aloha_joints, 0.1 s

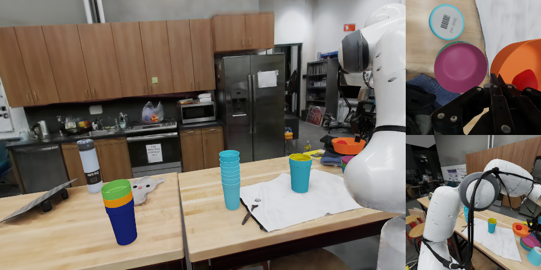R joints -28 24 -23 -91 19 102 -56, 455 -421 186, -1 25 -97, 1 97 25, 3. Camera -215 454 491, 94 -24 -24, -27 -96 -9
[-0.484, 0.413, -0.399, -1.590, 0.338, 1.774, -0.973, 0.04]

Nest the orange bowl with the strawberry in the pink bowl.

[-0.559, 0.591, -0.385, -1.373, 0.383, 1.711, -1.025, 0.00]
